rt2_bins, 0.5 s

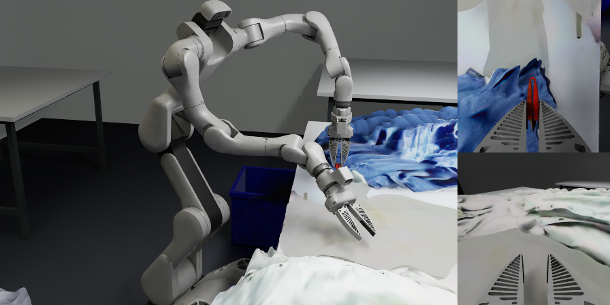R 737 -253 78, 76 -43 -48, -48 -87 1, 47. L 445 278 72, 3 -7 -100, -93 -38 0, 21. Base. Camera 1153 -1718 878, -50 80 -34, 85 53 0

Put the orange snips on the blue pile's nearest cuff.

0 133 126 128 128 127 124 152 129 128 126 128 128 129 233 128 128 128
